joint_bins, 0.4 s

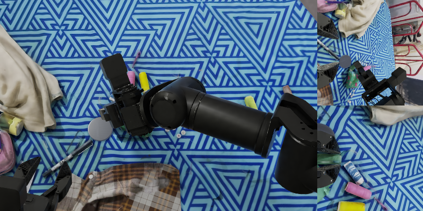R joints -62 0 77 -51 -103 33 -44, 559 99 18, 42 19 -89, 19 -97 -12, 22. L joints 16 15 15 -150 -7 73 -44, 413 248 184, 74 -35 -57, -42 -91 0, 50. Camera 160 86 1098, 33 -9 -94, -27 -96 0

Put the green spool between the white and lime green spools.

125 122 123 114 122 133 115 28 128 128 128 128 128 128 128 139
